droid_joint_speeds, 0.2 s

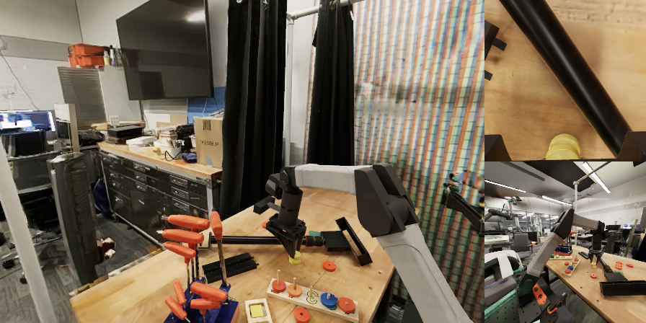R joints -13 128 117 -71 -4 -21, 413 -104 36, 15 3 -99, 14 -99 -1, 32. Camera 75 452 492, 69 -68 -25, -71 -71 -2

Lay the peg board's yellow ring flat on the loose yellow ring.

[0.01, 0.05, -0.02, 0.06, 0.00, 0.01, 0.72]
